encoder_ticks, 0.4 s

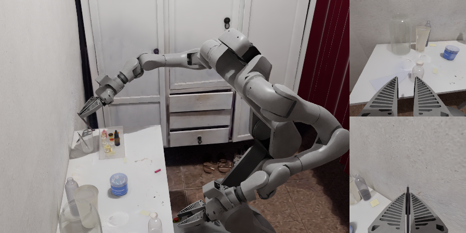R joints -90 -49 42 -118 53 -34 19, 542 -435 257, 87 23 -44, 25 -97 -1, 7. L joints 114 13 -25 -149 -12 28 -29, 339 230 139, 76 -35 -55, -42 -91 0, 41. Base. Camera 771 1147 1299, -33 -75 -56, -91 40 0
1028,1487,2523,703,2651,1662,2266,7,3347,2195,1767,349,1912,2368,1715,41,0,0,2048

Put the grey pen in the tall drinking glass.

1105,1521,2429,913,2549,1870,2402,0,3347,2195,1767,349,1912,2368,1715,42,0,0,2048
